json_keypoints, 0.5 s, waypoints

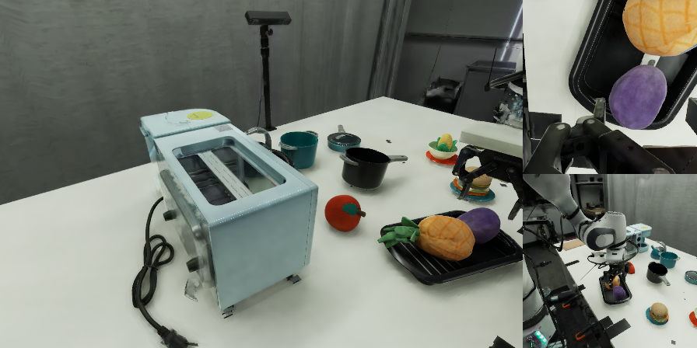R 387 -46 100, -1 0 -100, 100 6 -1, 74. Camera 283 560 445, 70 -50 -52, -59 -81 -2
{"arm": {"points": [387.7, -45.8, 220.0, 340.2, -49.1, 100.2, 433.8, -43.1, 99.7]}}

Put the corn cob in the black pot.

{"arm": {"points": [498.8, -213.0, 269.3, 452.8, -222.6, 149.3, 544.7, -203.5, 149.3]}}
